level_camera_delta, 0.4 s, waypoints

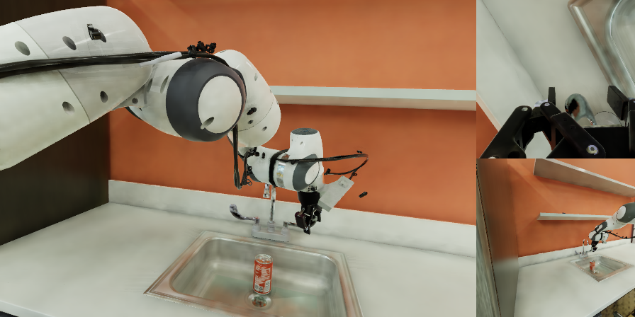R 263 334 806, 25 91 34, -66 41 -63, 59. Camera 519, 1 15 99, 100 -5 0

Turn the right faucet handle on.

R464491465510514519476
